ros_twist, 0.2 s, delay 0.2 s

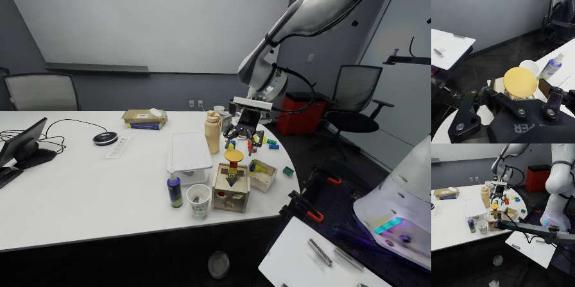R 431 134 247, -29 75 -59, 93 36 0, 88. Camera 162 524 598, 58 -59 -56, -69 -72 4

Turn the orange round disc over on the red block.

twist: {linear: {x: 0.003, y: -0.002, z: -0.009}, angular: {x: 0.73, y: 0.27, z: -0.01}}
gripper: {position: 0.088}
